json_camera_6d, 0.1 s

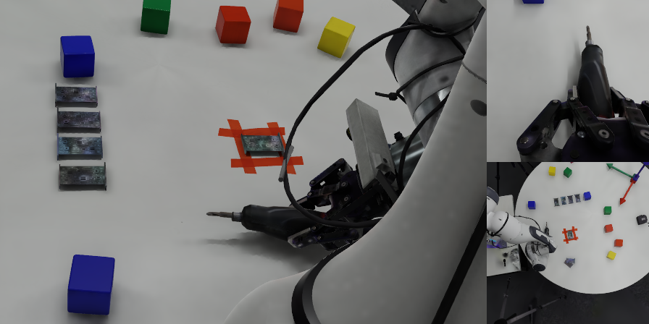R 71 87 887, -81 42 41, -2 -72 69, 43. Camera 701, 20 -68 -71
{"arm": {"position": [0.071, 0.087, 0.887], "rotation": [-0.592, -0.550, -0.589, -0.021, -0.720, 0.693], "gripper": 0.043}}

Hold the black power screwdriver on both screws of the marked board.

{"arm": {"position": [0.070, 0.090, 0.898], "rotation": [-0.585, -0.554, -0.592, -0.021, -0.720, 0.694], "gripper": 0.083}}
